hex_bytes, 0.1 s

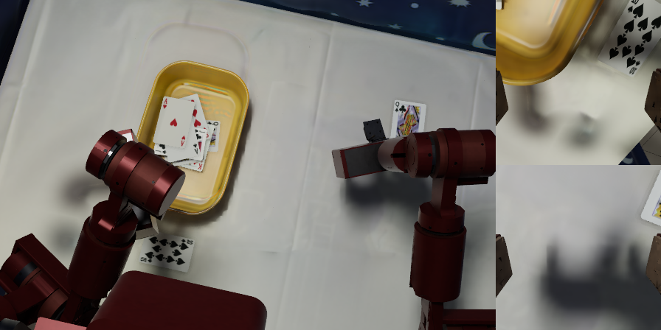R 199 1130 279, -5 97 24, 98 0 20, 70. L -165 1079 195, 0 100 -1, 24 -1 -97, 71. Camera 1208, 0 97 23, 100 0 0

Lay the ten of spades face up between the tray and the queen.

7BC6DB7BF83382A7130B487D7368197ED7F06280B1
